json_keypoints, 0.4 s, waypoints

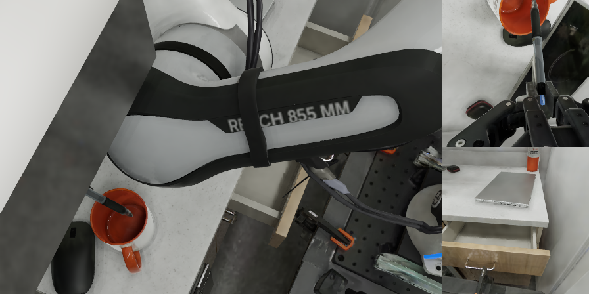R 536 240 405, 21 46 -86, -49 81 32, 12. Camera 294 311 1058, 13 -27 -95, -90 -43 0
{"arm": {"points": [511.7, 185.3, 508.4, 544.3, 227.4, 399.6, 528.5, 253.6, 409.9]}}

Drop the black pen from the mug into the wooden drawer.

{"arm": {"points": [470.2, 121.2, 509.7, 491.0, 162.8, 398.6, 489.1, 180.9, 406.8]}}
